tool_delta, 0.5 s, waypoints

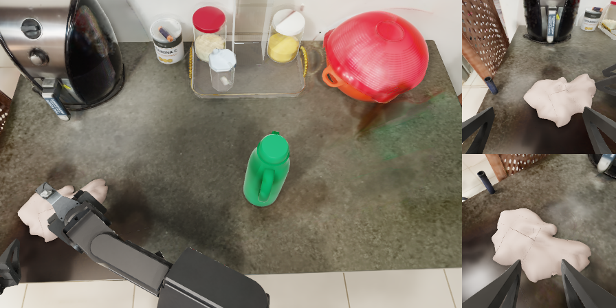R -356 740 218, -60 64 47, 62 2 78, 44. L -483 705 123, -4 36 93, 100 -1 5, 99. Camera 839, 2 90 44, 100 -3 0

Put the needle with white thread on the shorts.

R507507493499501498501
